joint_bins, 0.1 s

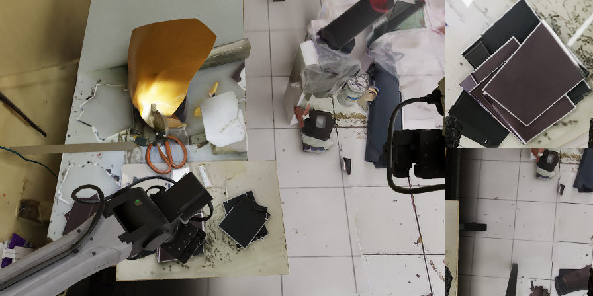R joints -13 77 98 -85 -7 -11, 271 -348 305, 46 3 -89, 1 -100 -2, 94. L joints -53 95 69 -57 -4 -14, 202 65 90, 13 -5 -99, -62 -78 -4, 87. Camera 74 -30 799, 40 -2 -92, -4 -100 0

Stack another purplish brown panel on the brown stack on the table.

128 128 128 128 128 128 255 129 128 126 131 131 143 232
